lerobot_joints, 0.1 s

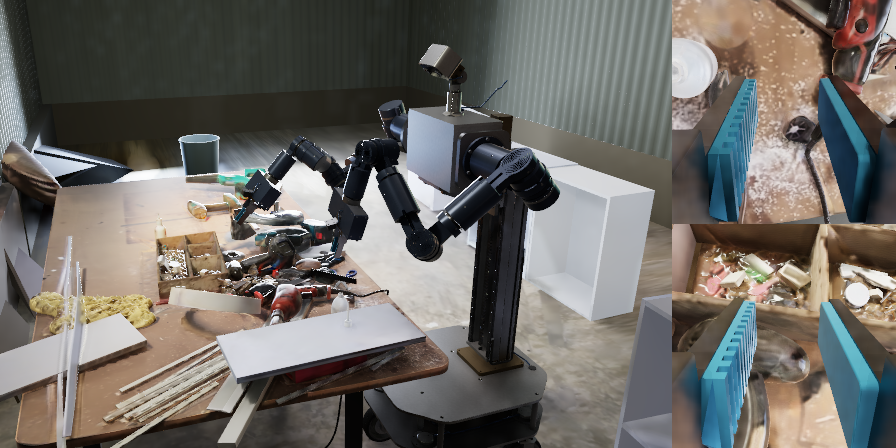R joints 159 -102 38 60 14 -90 -135, 642 -201 210, 64 -5 -76, 3 -99 10, 23. L joints -137 -99 138 -105 -34 121 -71, 443 162 213, 19 -21 -96, 0 -98 21, 23. Camera 994 1677 881, -32 -88 -34, -94 34 0
{"right_j1.pos": 159.2, "right_j2.pos": -102.2, "right_j3.pos": 38.5, "right_j4.pos": 60.2, "right_j5.pos": 13.6, "right_j6.pos": -90.4, "right_j7.pos": -134.6, "right_grip.pos": 25, "left_j1.pos": -137.3, "left_j2.pos": -98.8, "left_j3.pos": 137.7, "left_j4.pos": -104.6, "left_j5.pos": -33.9, "left_j6.pos": 121.4, "left_j7.pos": -70.6, "left_grip.pos": 25}

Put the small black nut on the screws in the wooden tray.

{"right_j1.pos": 157.5, "right_j2.pos": -109.1, "right_j3.pos": 32.6, "right_j4.pos": 68.7, "right_j5.pos": 21.7, "right_j6.pos": -100.1, "right_j7.pos": -124.0, "right_grip.pos": 26, "left_j1.pos": -137.3, "left_j2.pos": -98.8, "left_j3.pos": 137.7, "left_j4.pos": -104.6, "left_j5.pos": -33.9, "left_j6.pos": 121.4, "left_j7.pos": -70.6, "left_grip.pos": 24}
